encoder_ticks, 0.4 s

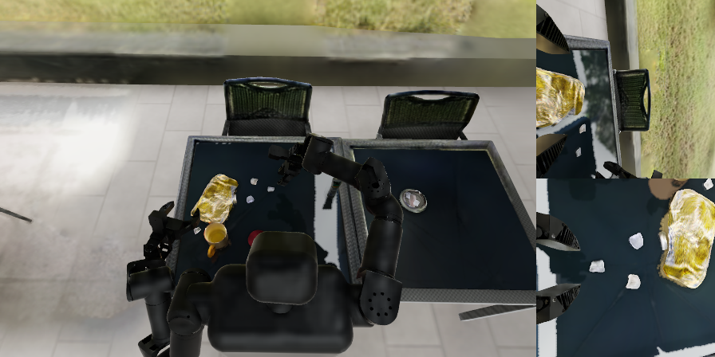R joints -101 -20 111 -72 -57 38 48, 560 -20 109, 3 37 -93, 100 -7 0, 44. L joints 25 11 48 -159 29 62 -34, 370 333 229, 92 -26 -30, -27 -96 2, 94. Camera -115 26 1223, 52 1 -86, 1 -100 0
901,1823,3308,1230,1404,2476,2591,44,2336,2172,2593,237,2382,2750,1663,94

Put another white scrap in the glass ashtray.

920,1842,3307,1255,1412,2468,2590,45,2336,2172,2593,237,2382,2750,1663,94
